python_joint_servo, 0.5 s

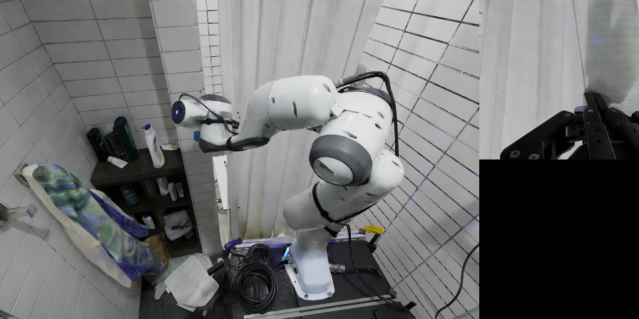R joints 8 -21 39 -133 -48 112 107, 436 227 391, 63 -55 -55, 65 76 0, 5. Camera -394 308 906, 75 -9 -65, -12 -99 0
arm.servo_j([0.141, -0.366, 0.689, -2.324, -0.834, 1.956, 1.869])
arm.gripper.move(0.005)

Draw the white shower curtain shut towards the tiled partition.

arm.servo_j([0.138, -0.313, 0.737, -2.271, -0.844, 1.914, 1.897])
arm.gripper.move(0.000)
